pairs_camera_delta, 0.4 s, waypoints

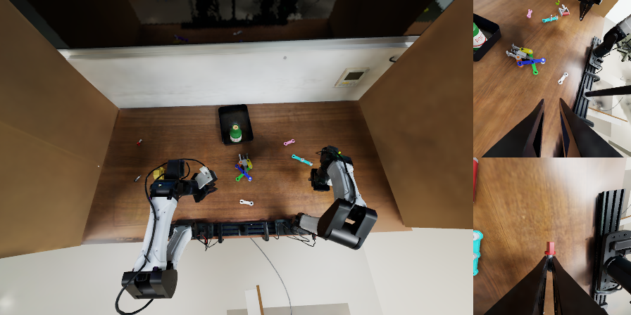R 381 138 809, 12 54 83, -12 84 -53, 8. L -99 128 714, 70 11 71, 45 71 -55, 22. Camera 910, -1 -37 -93

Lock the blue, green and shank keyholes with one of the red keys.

R: position x=-64 y=-2 z=-6 rotation rx=+9.1 ry=-20.3 rz=-21.0 grip=-8 | L: position x=+2 y=+0 z=-4 rotation rx=+1.1 ry=+0.3 rz=-0.5 grip=+1
